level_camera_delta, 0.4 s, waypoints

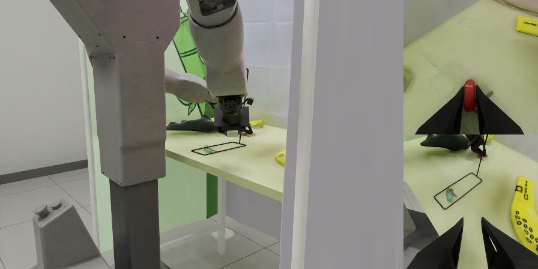R 94 245 1139, 9 67 74, 100 -4 -9, 35. L 195 323 1507, 70 70 -13, -18 0 -98, 23. Camera 338, 0 22 98, 100 1 0

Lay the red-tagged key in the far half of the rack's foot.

R497501500500500500501 L498474496500500500491
